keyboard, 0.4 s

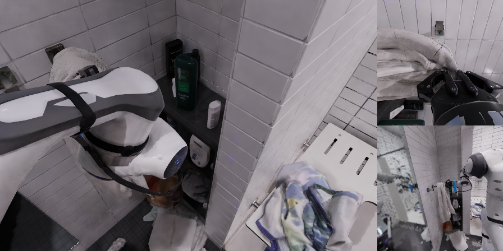R -258 374 472, -70 1 72, -2 -100 -1, 22. Camera 824, 0 76 64, 100 0 0

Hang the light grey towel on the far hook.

> a32 w30 x22
